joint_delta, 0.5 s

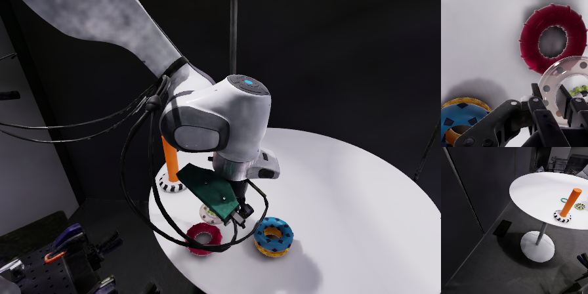R joints -15 16 -10 -130 21 140 -42, 473 -199 73, 1 18 -98, -1 98 18, 23. Camera 190 -492 494, 60 64 -48, 72 -69 -2

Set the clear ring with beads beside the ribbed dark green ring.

R521600507660483442563477
